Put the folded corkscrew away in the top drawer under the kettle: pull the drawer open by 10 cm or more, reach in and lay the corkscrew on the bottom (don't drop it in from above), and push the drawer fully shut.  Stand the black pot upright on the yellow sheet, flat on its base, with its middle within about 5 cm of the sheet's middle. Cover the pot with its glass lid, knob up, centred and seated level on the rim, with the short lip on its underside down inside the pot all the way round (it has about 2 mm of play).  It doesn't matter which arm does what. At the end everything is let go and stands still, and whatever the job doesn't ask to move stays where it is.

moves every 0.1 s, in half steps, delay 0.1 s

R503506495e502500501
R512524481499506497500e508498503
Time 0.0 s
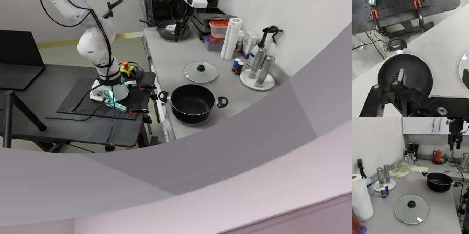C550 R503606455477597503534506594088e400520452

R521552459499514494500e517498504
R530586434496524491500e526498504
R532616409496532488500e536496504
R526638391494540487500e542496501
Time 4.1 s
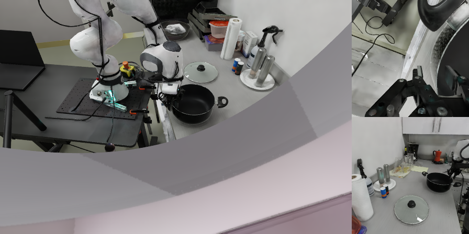C550 R496677410500600500581500558039e431522440

R513528491
R514518490
R514512490
R512512489500500500462
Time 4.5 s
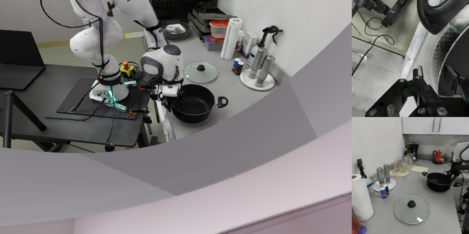C550 R496679410500600500581500558039e434523437

R512512489500500500462
R509512489500500500464
R507510493502502501473
R503508495502500501483
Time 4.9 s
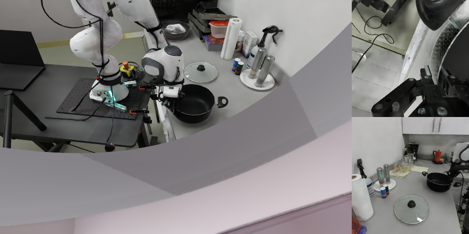C550 R497680409500600500581500558013e435524437

R501504498500500500492
R494504501
R493502503
R493502503
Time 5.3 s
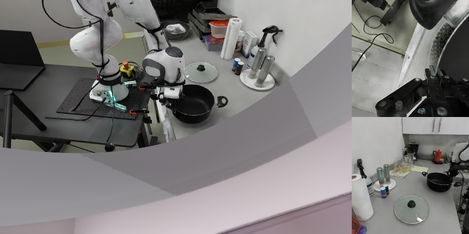C550 R498681408500600500582500558004e436524436

R493502503
R493502503
R493502503
R493502503
R493502503
R493502503
R493502503
R493502503
R493502503
R493502503
R493502503
R493502503
R495478504503500499497
R495454504504500498497
R496424502505500496497
R499394502504498493497
R511384498504500490496
R523384493501500487496
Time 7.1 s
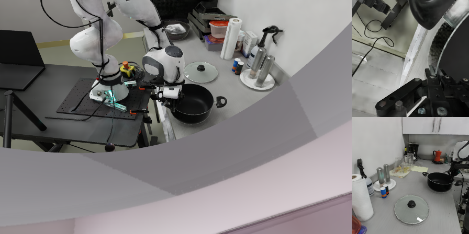C550 R497676408499600503582499557005e432523439

R535400489500508488496
R543416485499516490496
R567434469501530491496
R590446455500542493496
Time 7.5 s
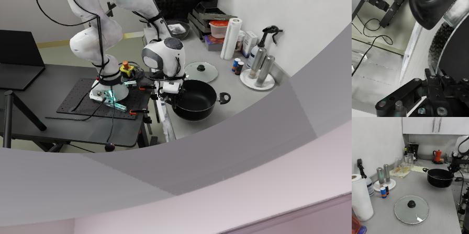C550 R500668406502600503585497552005e427521441

R613454441500550493496
R630464433502554494496
R639472430500556496496
R646476427500556496496
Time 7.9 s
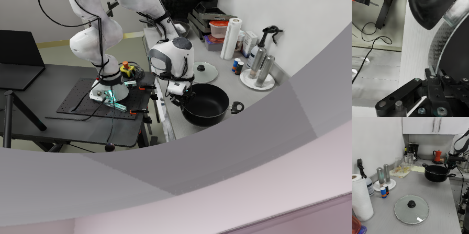C550 R512666397504600502596496529005e433524437

R653476427499556497496
R656474426499558497496
R661472425499558497496
R668468426500558496496
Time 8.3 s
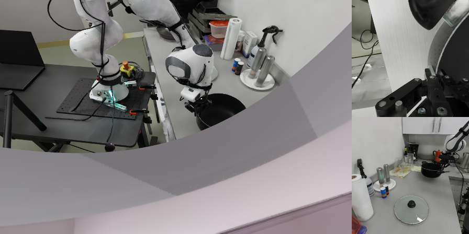C550 R527668388504600500600496504005e444529429

R675466429499556494496
R679464431498556496496
R673466437498554496496
R665470441498552496496
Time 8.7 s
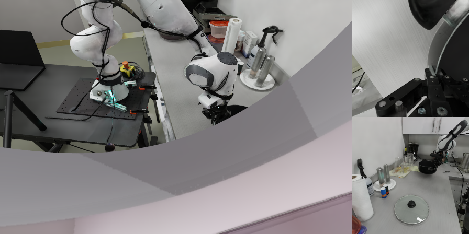C550 R549670376503600499596497472005e458540422

R645476450499538494496
R631482458499526494496
R615490464499514494496
R606496470499508494496
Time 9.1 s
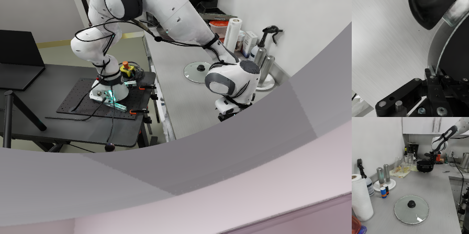C550 R562673370502600498591497458005e467550418

R600498476500504493496
R597496478500502493496
R580480487500502493496
R564468496
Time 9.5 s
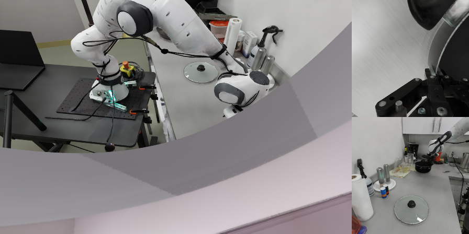C550 R571680364503600497590496456004e474561415

R547466504
R539466510
R533466511
R533466511
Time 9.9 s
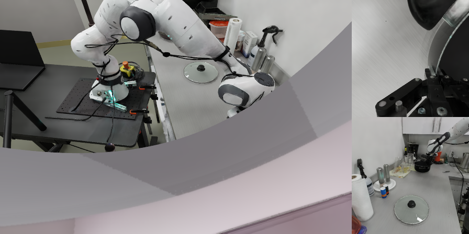C550 R573680363503600497590496456004e475564415

R529466511
R523468508
R514472504
R504480500
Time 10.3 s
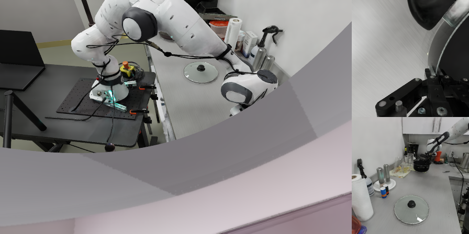C550 R578677365505600497589494456004e476564416

R497488498
R491494499
R492496502
R493496503
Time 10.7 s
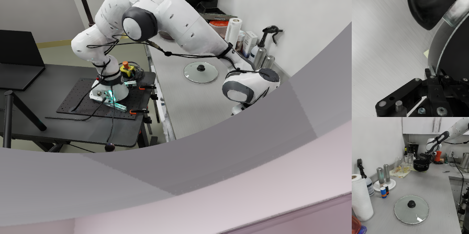C550 R578676364505600497589494455004e476564416

R494496506
R494496506
R494496506
R492498505
R494500506
